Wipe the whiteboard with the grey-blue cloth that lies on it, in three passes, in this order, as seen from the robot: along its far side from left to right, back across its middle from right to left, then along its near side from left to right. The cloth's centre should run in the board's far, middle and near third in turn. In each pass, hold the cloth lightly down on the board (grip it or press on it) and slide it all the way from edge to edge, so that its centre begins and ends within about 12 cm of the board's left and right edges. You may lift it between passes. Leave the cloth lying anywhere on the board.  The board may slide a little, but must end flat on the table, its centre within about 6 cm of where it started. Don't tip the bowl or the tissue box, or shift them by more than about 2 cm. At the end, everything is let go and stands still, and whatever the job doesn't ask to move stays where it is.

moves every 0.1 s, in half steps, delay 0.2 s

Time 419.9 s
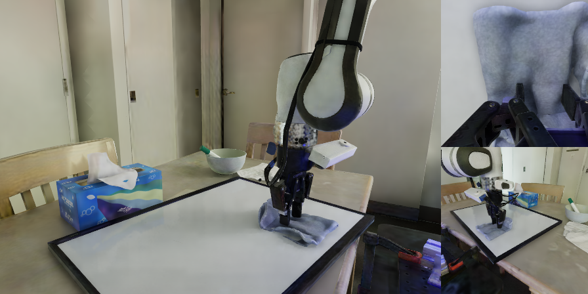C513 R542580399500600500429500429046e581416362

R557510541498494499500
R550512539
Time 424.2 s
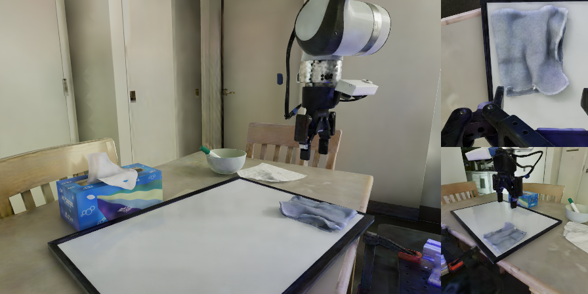C513 R557548414500600499429499430087e599407335

R505490498
R504488501
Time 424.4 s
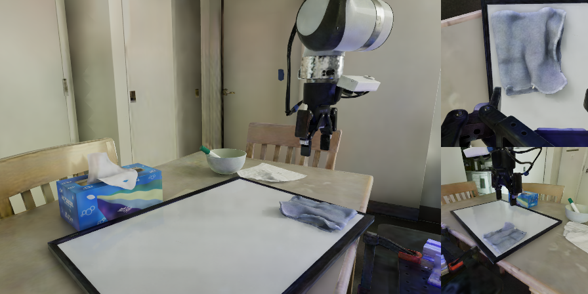C513 R557547413500600499429499430089e600407332

R502488501
R502490501
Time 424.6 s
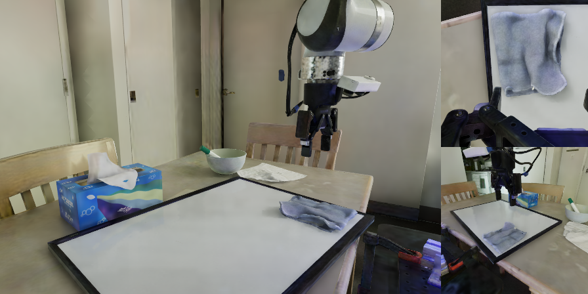C513 R557547413500600499429499430089e600407332

R503492499
R503496499
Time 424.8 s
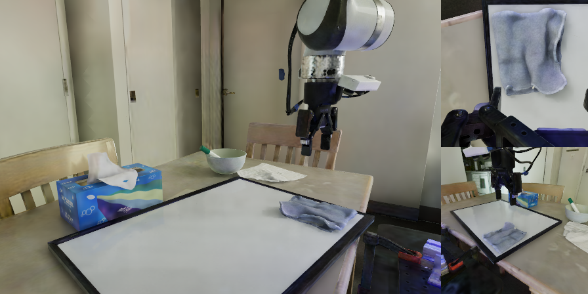C513 R557546413500600500429500429089e600407331

hold
R503500503
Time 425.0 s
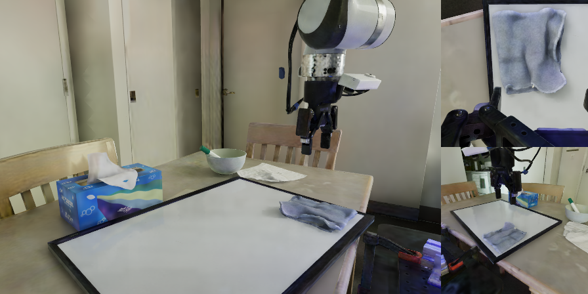C513 R557545413500600500430500429089e600407330

R503502503
R503502503
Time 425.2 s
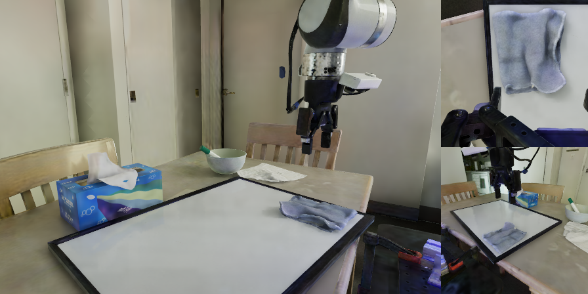C513 R557545413500600501430500429089e600407330

hold
hold
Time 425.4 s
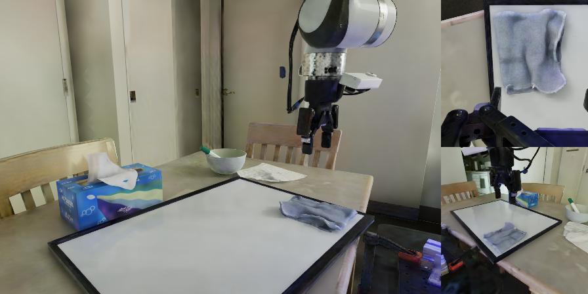C513 R558545413500600501430500429089e600407329

hold
hold
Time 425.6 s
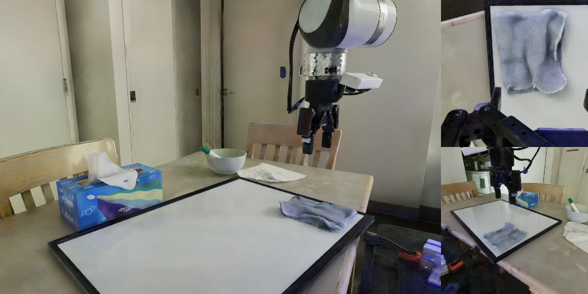C513 R558545413500600501429500429089e600407329

hold
hold
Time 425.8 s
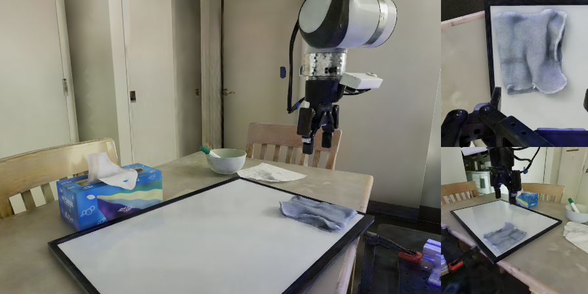C513 R558545413500600501429500429089e600407329

hold
hold
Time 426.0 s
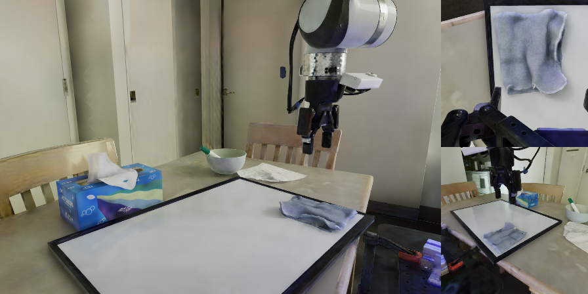C513 R558545413500600501429501429089e600407329

hold
hold
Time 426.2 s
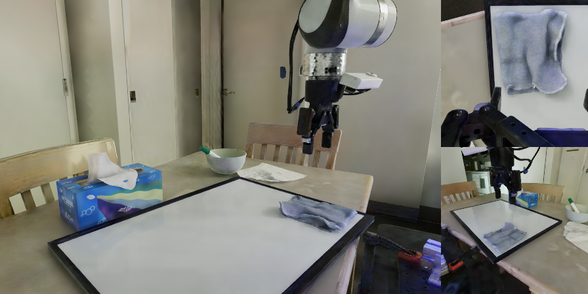C513 R558545413500600501429501429089e600407329

hold
hold
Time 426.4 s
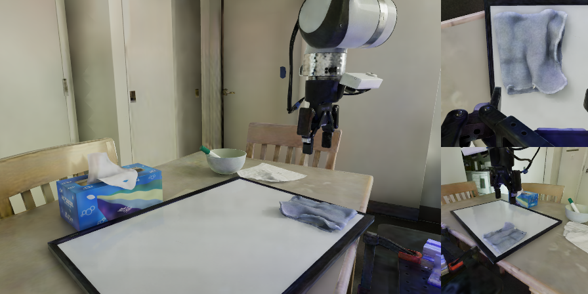C513 R558545413500600501429501429089e600407329

hold
hold
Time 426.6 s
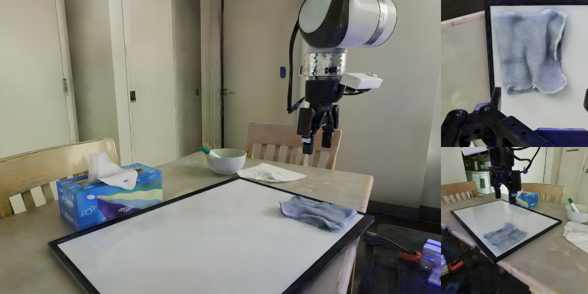C513 R558545413500600501430500429089e600407329

done
